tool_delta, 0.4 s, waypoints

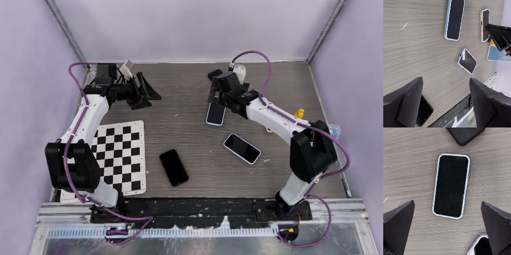R 113 803 580, -4 64 76, 98 19 -11, 90. L -161 743 535, 64 59 49, 68 -73 -1, 61. Camera 953, -2 87 48, 100 2 0

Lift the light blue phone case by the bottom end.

R440486559474502491500 L500472552486477481499
